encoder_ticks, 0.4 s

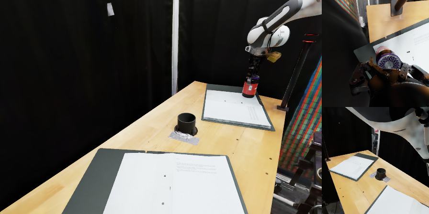R joints -29 41 -10 -91 8 131 -41, 553 -423 92, 0 -1 -100, 4 100 -1, 85. Camera 358 661 474, 55 -67 -50, -77 -63 -1
1719,2514,1934,1015,2145,3538,1583,85

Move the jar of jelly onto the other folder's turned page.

1716,2507,1937,1005,2153,3539,1576,31
